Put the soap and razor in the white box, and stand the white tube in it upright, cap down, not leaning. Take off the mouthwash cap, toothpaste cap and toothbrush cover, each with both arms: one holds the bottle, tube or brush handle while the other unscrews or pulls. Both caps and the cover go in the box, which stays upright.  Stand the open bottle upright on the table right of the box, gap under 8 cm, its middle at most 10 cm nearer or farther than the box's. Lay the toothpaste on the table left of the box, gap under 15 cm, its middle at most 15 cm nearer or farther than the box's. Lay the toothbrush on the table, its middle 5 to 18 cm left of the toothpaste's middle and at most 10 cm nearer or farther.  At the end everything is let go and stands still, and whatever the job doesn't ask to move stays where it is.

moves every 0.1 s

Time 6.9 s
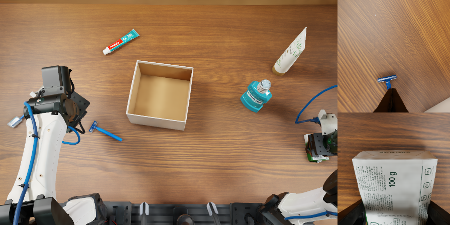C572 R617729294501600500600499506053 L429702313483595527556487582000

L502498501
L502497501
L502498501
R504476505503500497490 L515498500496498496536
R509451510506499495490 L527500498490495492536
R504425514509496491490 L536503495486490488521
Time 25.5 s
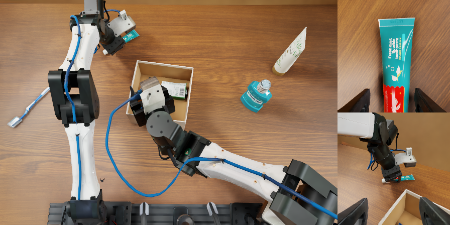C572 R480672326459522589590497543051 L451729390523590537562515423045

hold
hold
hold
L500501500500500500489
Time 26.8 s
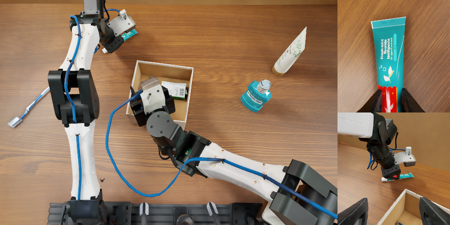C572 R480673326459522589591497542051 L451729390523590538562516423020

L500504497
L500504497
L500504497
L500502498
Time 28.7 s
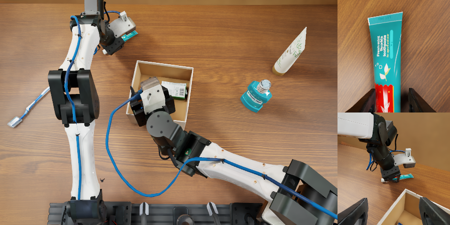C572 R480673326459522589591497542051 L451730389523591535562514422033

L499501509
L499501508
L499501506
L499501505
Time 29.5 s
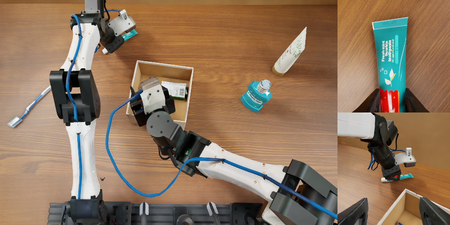C572 R480673326459522589591497542051 L451730391523590536562515423023

L499501501501500500491
L499500500500500500495
L499500500500500500495
L500500500500500500495
L500500500500501500505
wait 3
L500500500500500500490
hold
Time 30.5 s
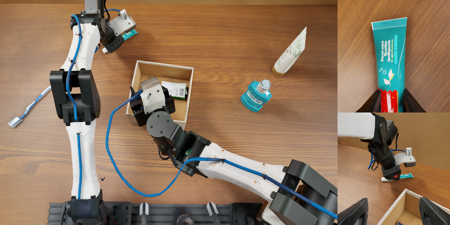C572 R480673326459522589591497542051 L451730391523590537562515423021

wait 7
L496487493
L492474487
L490459476501493498490
L485443470504485495490
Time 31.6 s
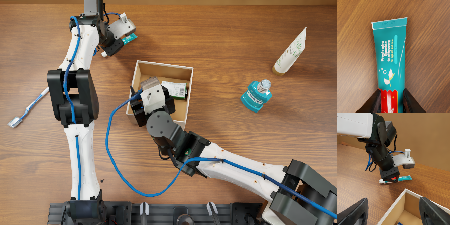C572 R480673326459522589591497542051 L451730387524591533561513422021

L489433465507476492490
L494426462508469490490
L505434456503465488490
L513445453499463486490
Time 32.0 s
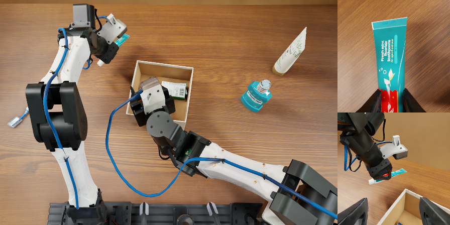C572 R480673326459522589591497542051 L450714371521589542581508443021

L519455452493461487490
L526458451490461487490
R490507490498506498500 L529448457490462489490
R479515479496513497500 L528439464491462490490
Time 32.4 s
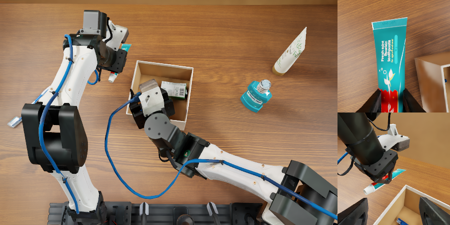C572 R478676323461526588591494542051 L459705354517594531596492473021

R474517475496520498500 L525446469490465494490
R479514481498527501500 L522452475490468497490
R494506503501526504500 L514465476490473500490
R502500521503523508500 L509476479490477502490
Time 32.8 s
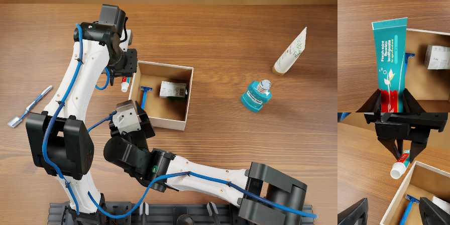C572 R470685315477534591595488529051 L467695342512598515599488501021

R506494522503516508500 L503484490496483502490
R505493517503512506500 L500490499500489502490
R504492512503508505500 L498492502502493502490
R501493510503506504500 L499491502503496502490
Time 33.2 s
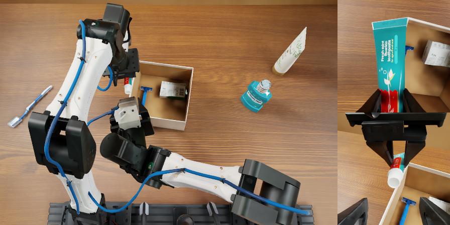C572 R471685317483532593597491521051 L468694340510599511599489511021

R501494509502505503500 L499490502503497501490
R501494509502505503500 L499490501503497501490
R501495508502504503500 L500491501503498501490
R501496506501503502500 L500492500503499501490
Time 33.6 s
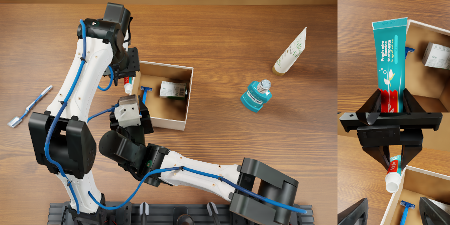C572 R471684319485530594598492518051 L468694340508599512599490513021

R500498503 L500492500
R499498501 L500492500
L499492500
L500493500
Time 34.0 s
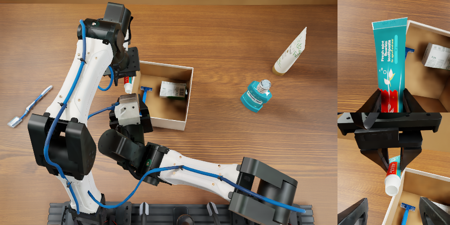C572 R471683320486530595598493516051 L467693340508599514599491513021

L500496500
hold
hold
hold
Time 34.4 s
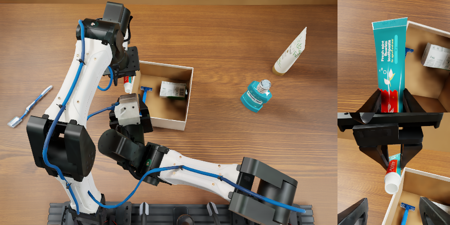C572 R471683320486530594598493516051 L467692340508599514599490513021

R497503511500501499500
R495505522499503499500
R495507525
R495507521499499499500
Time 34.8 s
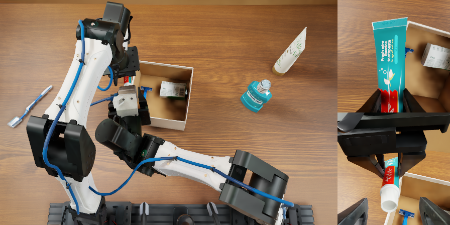C572 R471684326491530595599493512051 L467692340508599514599490513021

R495504510499497499500
R494501503500496499500
R494499500500497500500
R494499499500497500500
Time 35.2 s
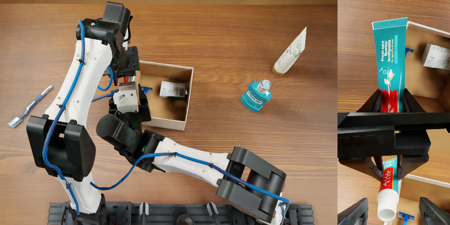C572 R471685328491531595599492512051 L467692341508599515599490513021

R495500499
R495500499
R496500499500498500460
R497501499500498500460 L500501500500500500504
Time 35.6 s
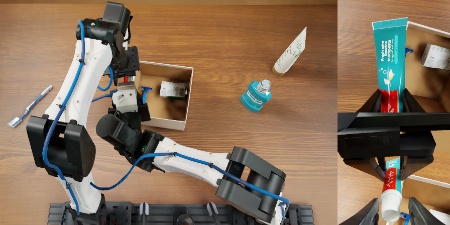C572 R469685328489531595599492514024 L468692341508599515599490513021

R498500499500499500481
R501500500500500500493 L498501499499500500490
R501500500500500500493 L499501499
R501500499500500500493
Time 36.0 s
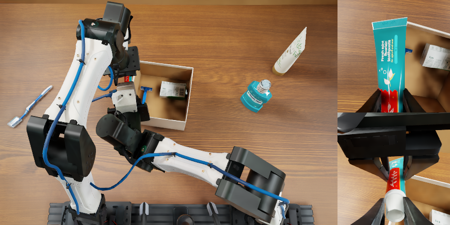C572 R469685328488531594599492515018 L468692341508599515599490513021

R501500500502496487490
R501500500503492475490
R501500499506488459490 L500501499499500500504
R501500499507484449490
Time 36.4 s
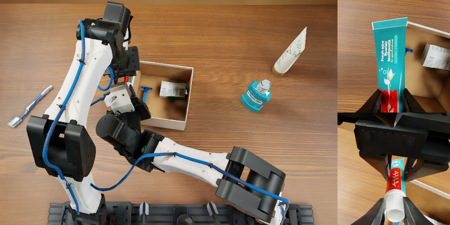C572 R469685328488531594592468522018 L468692341508599515599490513021

R501500499508482442490 L500501500500500500490
R502500500509482439490
R502499500509481438490
R502499499509481437490 L500501500500500500504
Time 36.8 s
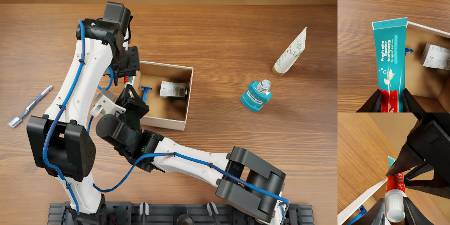C572 R468685328487531594553422533018 L468692341508599515599490513021

R502499499509481437490 L500501500500500500490
R503499499510481437490 L500501500500500500493
R503498498510481437490 L500501499500500500493
R503498497510481437490 L500501499499500500493
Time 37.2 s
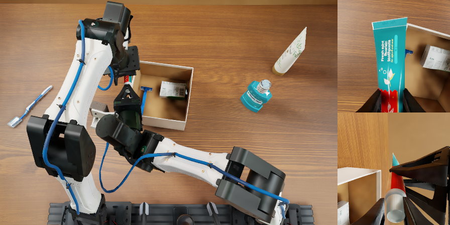C572 R467686328486531594492405530018 L468692341508598516599490513021

R504497497509483442490 L500501498
R504497497509485447490
R504496495506490464490 L501501499
R505494492504494479490 L501501499
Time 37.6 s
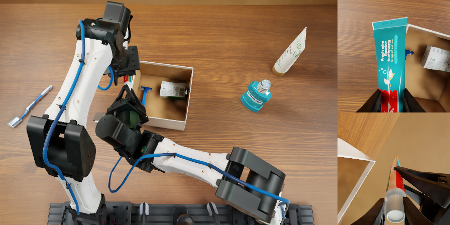C572 R467686327486531594446418519018 L467692341507598516599491513021

R507492489503498490490 L502501499
R508490484502499495490 L502501499
R509490481501501497490
R509491481
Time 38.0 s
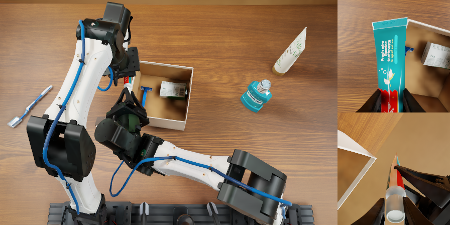C572 R468686324487531594439422517018 L468692340508599514599490513021

R508492485
R508493490 L500500502
R510494493 L499500502
R510494494 L499500502
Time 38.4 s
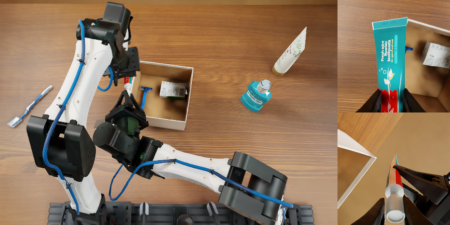C572 R467685323487531594439423517018 L468692340508599514599490513021

R509494493 L499500502
R509493493
R506493495
R503496497
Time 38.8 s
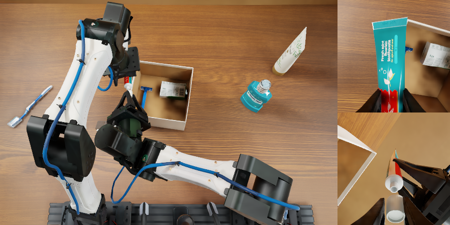C572 R469683322487530594440422517018 L468692340508599514599490513021

R502501499
R501502499
R500502499
hold
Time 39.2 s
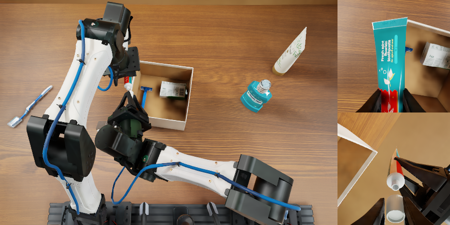C572 R470684321488530595440422517018 L468692340508599514599490513021

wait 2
R509504500496502505490 L487508495503500503490
R517507500493503511490 L475516489505501505490
R535516515487506520490 L460530476505502508504
R547523530482508526490 L452532473507503509500
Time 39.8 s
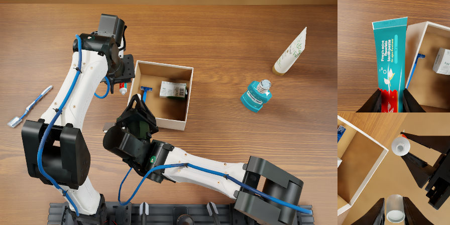C572 R475686320488535593446419523018 L463699340506598520599491512021

R543520545473513531490 L449538472508505511490
R526513546466515535490 L450544471508507513490
R507515538463519539490 L457548472508508515504
R495518534462524541490 L463548474507508515500
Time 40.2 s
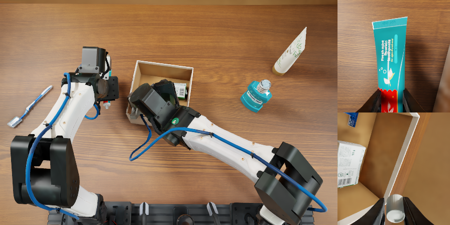C572 R494692335496564577478424562018 L447716335496593536600502506021

R494533526461528536490 L475541477504507514490
R496541521460531533490 L482536479501506512490
R493540517462535530490 L491528489500504508504
R491538516464537528490 L495525496500503505500
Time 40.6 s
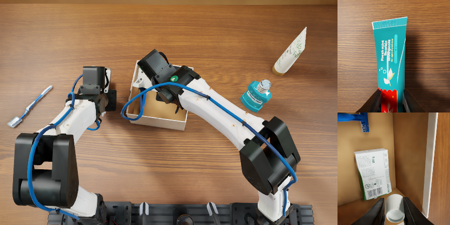C572 R498703341500589545520455587018 L443725334489589544599512501021

R492543507473528520490 L497521494498502503490
R495548497481519513490 L498516488496501502490
R490542494490508509490 L499511487496501501504
R486538497496503508490 L499509489497500501500
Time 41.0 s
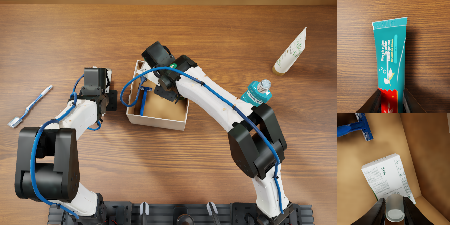C572 R497713342496594533542472586018 L442728334488589544599513500021

R490531498496501505490 L499509489497500501490
R496525497495500502490 L499509489496500501490
R497519498495500501490 L499507491497500500504
R497517498496500501490 L500504494
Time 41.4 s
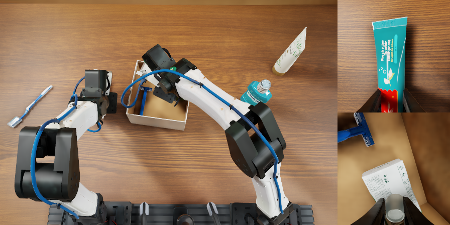C572 R496716342495594533544472586018 L442729332488590542599514499021

R497517499496500501490 L500503495498500500490
R497517499496499501490 L500501498
R497515499496499501490 L500500499500500500504
R498508500
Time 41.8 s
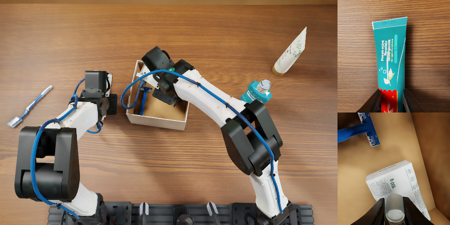C572 R496720341494595529543476587018 L442730331488590541599514499021

R499502501 L500500500500500500490
R499498502
R499498502 L500499501500500500504
R499498501
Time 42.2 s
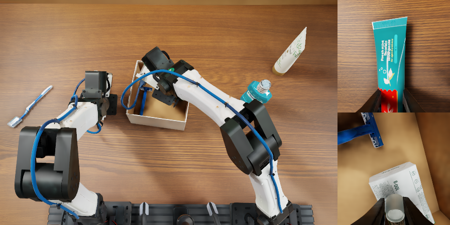C572 R495720341493596529543477587018 L442730331488590541599514499021

R499498501 L500499501500500500490
R500498502
R500498502 L500499501500500500504
R499498501 L500499502
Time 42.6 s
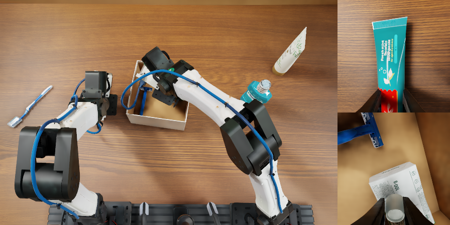C572 R495720341493596529543477587018 L442730331488591541599514499021

R499498501 L500499502501500500490
R500498502 L500499502
R500498502 L500499502501500500504
R499498501 L500499502
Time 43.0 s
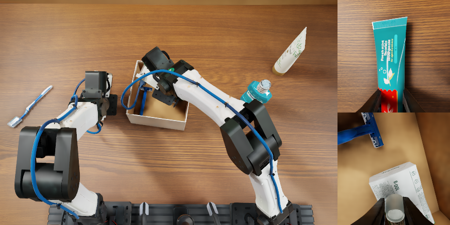C572 R495720341493596529543477587018 L442730331488591541599514499021

R499498501 L500499502501500500490
R499498501
R500498501 L500499501500500500504
R500498501
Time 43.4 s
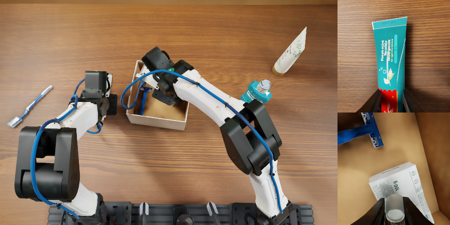C572 R495720341493596529543477587018 L442730331488590541599514499021

L500499501500500500490
R499499501501500500514 L500499501500500500522
R499499501501500500512 L500499501500500500522
R500499501501500500508 L500499501500500500514
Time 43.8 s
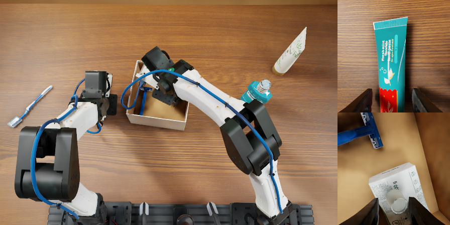C572 R495720341493595529543477587030 L442730331488590541599514499041

hold
hold
hold
R497475503502500502500 L500475508503500500500
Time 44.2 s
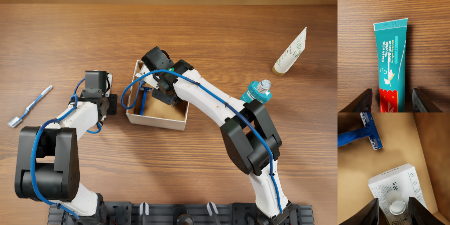C572 R495720342493595529543477587030 L442730331488591540599514499041

R494450506504500504500 L500452514506501501500
R495443499508498506500 L485452516502505503500
R497446490511496508500 L470461515496509506500
R489449476515492513500 L446480508486514507500
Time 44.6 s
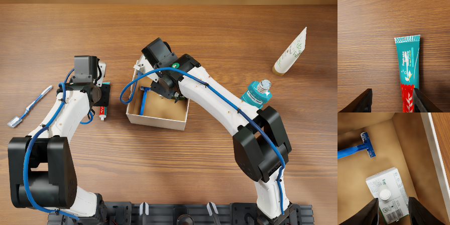C572 R493705343485591538544471585030 L435717334485592535598518495041

R478457464518489515500 L431491505481519507500
R467464452520486517500 L424492504481525504500
R463468446522485519500 L425488503482529502500
R466471447522485520500 L429481503486531499495
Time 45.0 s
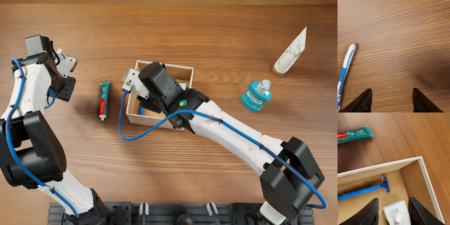C572 R478689331455568558540457581030 L409713334485598513595518474041

R470473449521486520500 L432479502488531496495
R474476455519488518523 L439482500491529495500
R477480459517489516523 L444486500494527494500
R483490472512492511511 L462498497495524493500
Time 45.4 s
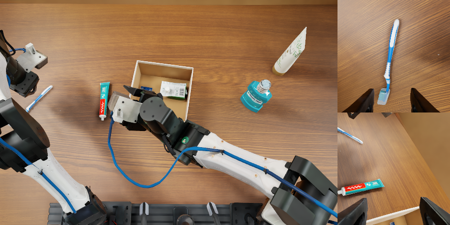C572 R465677318431537562540448575052 L386706333491600503586509450037

R489499483508495507500 L475509495496522492500
R497505492504498502500 L490512496498516493500
R501514494 L498508500500510494500
R503520494498499496500 L502503502501505496500
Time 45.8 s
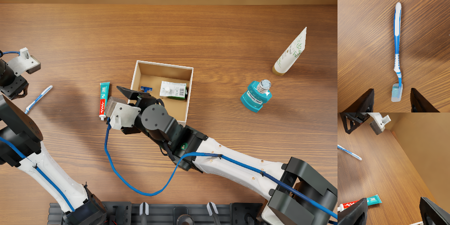C572 R462672316427527563542446573052 L381708331496600500578503438037

R503519494498499496500 L503502502502502496500
R502519494498499496500 L503503501501501496500
R502518495498499496500 L503504500501500496500
R502515495498499497500 L502504500
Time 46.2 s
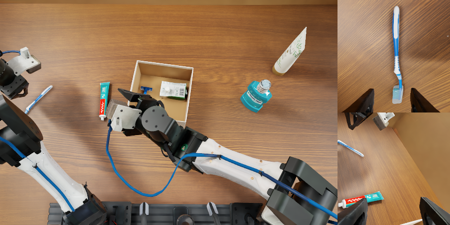C572 R463675316427529562541445573052 L382708332498600501577502436037

R501509497 L501503500
R500504498 L501502500
hold
hold
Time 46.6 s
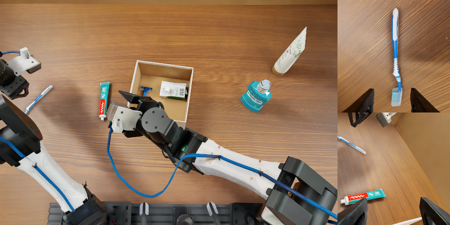C572 R463677315427530562540445574052 L382708332499600501577501436037

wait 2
L503512493
L506525486498500500500
L507537480497500498500
L504535482
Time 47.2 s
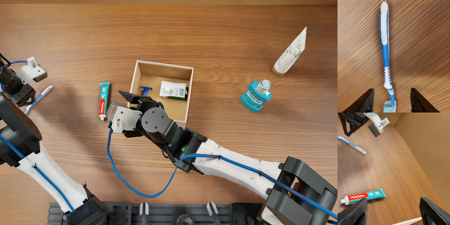C572 R463677315427530562540445574052 L383720328501600499578498437037

L500530487499500500500
L502527488
L498523497500501501500
L496523500501502502500
